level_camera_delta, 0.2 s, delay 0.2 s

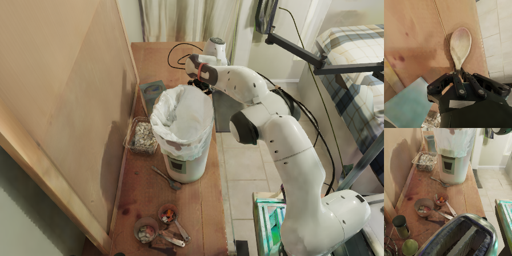R 23 919 1052, -24 97 8, 91 26 -31, 15. Camera 941, 0 74 67, 100 0 0

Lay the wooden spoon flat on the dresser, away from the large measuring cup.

R500500499500500500488
